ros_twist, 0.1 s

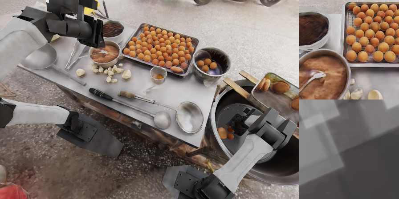R 436 -491 22, 33 -14 -93, -39 -92 0, 54. L 330 312 524, 74 2 -67, 3 -100 -1, 42. Camera -13 -90 946, 41 19 -89, 42 -91 0

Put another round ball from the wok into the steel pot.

right_twist: {linear: {x: 0.001, y: -0.006, z: 0.004}, angular: {x: 0.00, y: 0.00, z: 0.00}}
right_gripper: {position: 0.055}
left_twist: {linear: {x: 0.000, y: 0.000, z: 0.000}, angular: {x: 0.00, y: 0.00, z: 0.00}}
left_gripper: {position: 0.042}
